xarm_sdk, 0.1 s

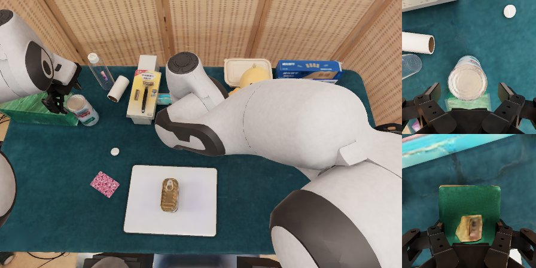R 500 47 92, 1 -2 -100, -19 -98 1, 59. L 534 435 147, -1 0 -100, -98 18 1, 85. Camera 157 -3 856, 37 1 -93, 6 -100 1
right.set_servo_cartesian([499.8, 46.6, 91.7, 179.3, -0.7, -11.0])
right.set_gripper_position(595)
left.set_servo_cartesian([533.5, 435.1, 146.9, 179.7, -0.2, -100.5])
left.set_gripper_position(849)

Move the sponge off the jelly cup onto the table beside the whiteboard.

right.set_servo_cartesian([466.0, 13.4, 101.9, 180.1, 0.1, -19.7])
right.set_gripper_position(192)
left.set_servo_cartesian([533.4, 435.0, 146.8, 179.7, -0.2, -100.5])
